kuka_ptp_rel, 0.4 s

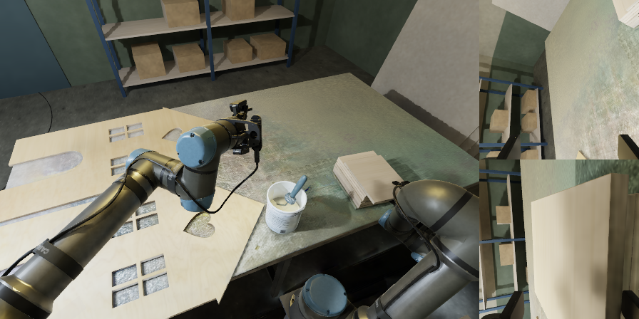R joints -164 -124 -119 16 150 48, 257 -883 147, 92 -11 -37, -37 5 -93, 87. L joints -135 -101 -82 -23 89 74, 436 -280 542, 60 -66 -44, -50 12 -86, 88. Camera -119 -40 1016, 65 -24 -72, -35 -94 0

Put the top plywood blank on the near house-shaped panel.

R: PTP_REL {A1 1.54, A2 -0.47, A3 0.97, A4 0.80, A5 -0.76, A6 1.82}
R: GRIP(69.6)
